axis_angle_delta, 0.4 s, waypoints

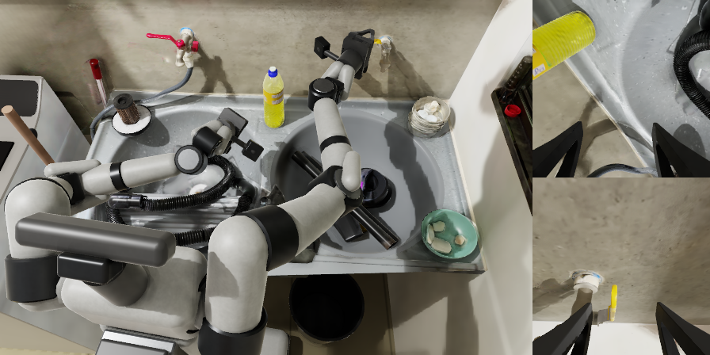R 774 -339 321, 91 -42 -3, 3 0 100, 50. L 558 -7 156, 66 -1 -75, -66 47 -59, 58. Base. Camera -97 -229 963, 54 11 -84, 17 -99 -2

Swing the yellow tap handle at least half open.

right position: 0.4 0.0 0.2; rotation: 0.94 -0.19 -0.28 0.7; gripper: 3.6
left position: 0.0 0.0 0.0; rotation: 0.28 -0.96 0.05 0.1
